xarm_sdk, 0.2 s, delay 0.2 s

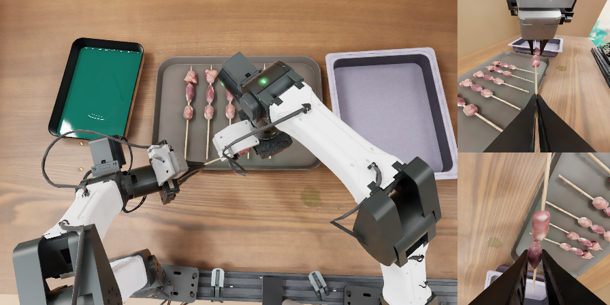R 297 42 119, 0 0 -100, 85 53 0, 22. L 235 170 102, 42 -84 -33, -89 -45 2, 3. Camera 32 53 880, 29 7 -95, 11 -99 -4
right.set_servo_cartesian([297.4, 42.1, 118.5, 179.7, -0.1, 122.0])
right.set_gripper_position(194)
left.set_servo_cartesian([235.0, 170.3, 102.3, 177.3, -70.7, -60.4])
left.set_gripper_position(25)

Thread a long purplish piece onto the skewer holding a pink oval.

right.set_servo_cartesian([301.9, 36.4, 119.3, 179.3, 1.2, 121.6])
right.set_gripper_position(382)
left.set_servo_cartesian([234.6, 170.2, 102.7, 177.1, -70.7, -60.2])
left.set_gripper_position(0)
